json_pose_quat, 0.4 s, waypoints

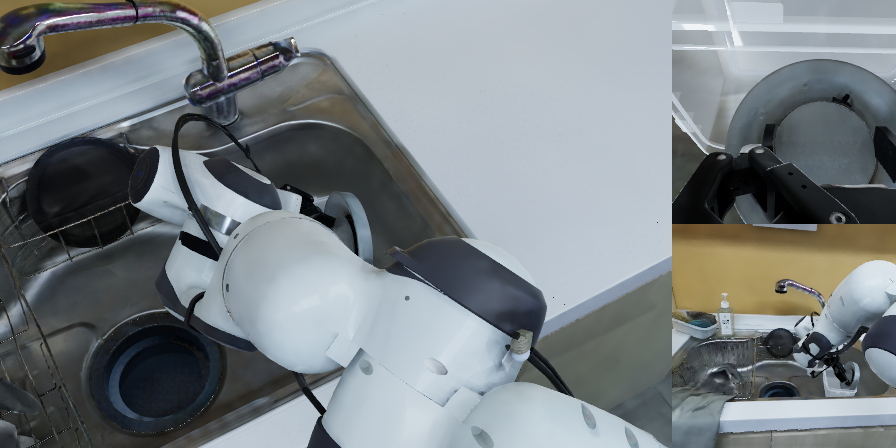R 667 -2 174, -14 -66 -74, 98 -22 1, 73. Camera 91 341 1153, 50 -30 -81, -51 -86 0
{"arm": {"position": [0.667, -0.002, 0.174], "rotation": [0.230, 0.729, 0.581, -0.280], "gripper": 0.073}}

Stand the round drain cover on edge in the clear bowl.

{"arm": {"position": [0.665, -0.001, 0.171], "rotation": [0.225, 0.732, 0.581, -0.275], "gripper": 0.033}}
